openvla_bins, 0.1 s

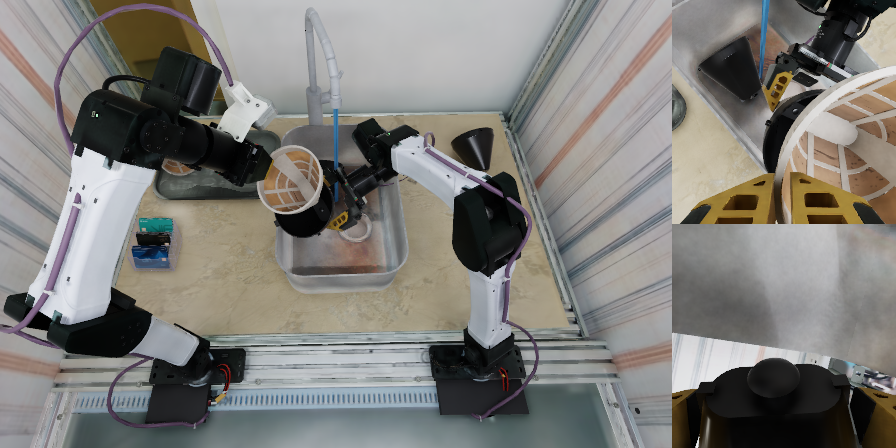R -34 -32 764, -83 54 11, 51 83 -21, 76. L -123 -98 597, 48 7 88, 77 45 -45, 2. Camera 849, -1 -49 -87

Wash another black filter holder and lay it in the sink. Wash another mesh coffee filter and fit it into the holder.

128 129 128 128 128 128 95 128 127 128 128 129 128 0
